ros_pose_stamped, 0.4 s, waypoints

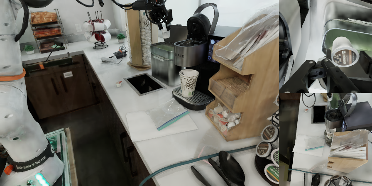R 697 228 343, 38 8 -92, -21 98 -1, 49. Camera 206 -541 486, 33 80 -49, 90 -42 -9
pose: {position: {x: 0.6974, y: 0.2282, z: 0.3433}, orientation: {x: -0.105, y: 0.975, z: 0.018, w: 0.195}}
gripper: {position: 0.0488}

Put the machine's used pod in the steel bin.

pose: {position: {x: 0.7447, y: 0.3054, z: 0.2533}, orientation: {x: -0.112, y: 0.970, z: 0.025, w: 0.213}}
gripper: {position: 0.0390}
